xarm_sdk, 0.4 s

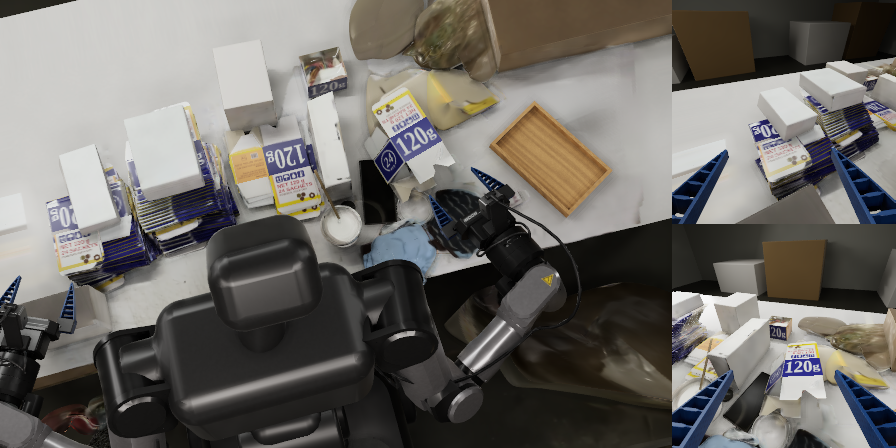R 239 -423 236, 90 33 -27, 34 -94 -3, 101. L 247 408 235, 89 -38 -24, -38 -92 3, 101. Camera -168 -71 1844, 24 -6 -97, -25 -97 0
right.set_servo_cartesian([238.8, -422.6, 236.2, -173.4, -74.4, 13.5])
right.set_gripper_position(850)
left.set_servo_cartesian([247.2, 407.6, 234.7, 174.0, -75.8, -16.8])
left.set_gripper_position(850)

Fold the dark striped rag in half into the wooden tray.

right.set_servo_cartesian([225.7, -420.9, 194.5, -178.1, -61.6, 20.0])
right.set_gripper_position(379)
